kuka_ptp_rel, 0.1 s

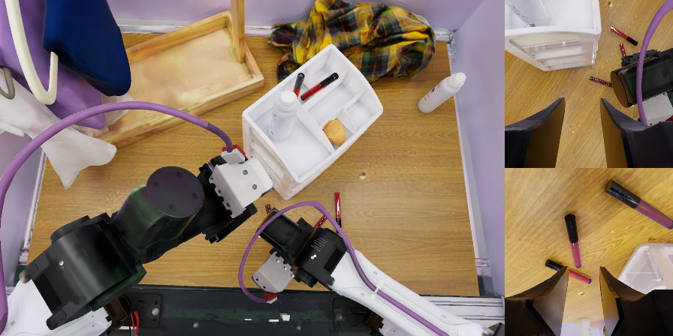R joints 54 84 57 -60 3 -83, 176 -130 74, 6 1 -100, 68 74 5, 33. L joints -51 78 91 -48 4 3, 228 15 311, 45 -67 -58, -83 -56 0, 39. Camera 146 -4 826, 24 0 -97, 2 -100 1

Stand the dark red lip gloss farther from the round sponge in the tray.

R: PTP_REL {A1 0.04, A2 -0.04, A3 -0.04, A4 0.12, A5 0.03, A6 0.03}
R: GRIP(34.1)
L: GRIP(37.9)
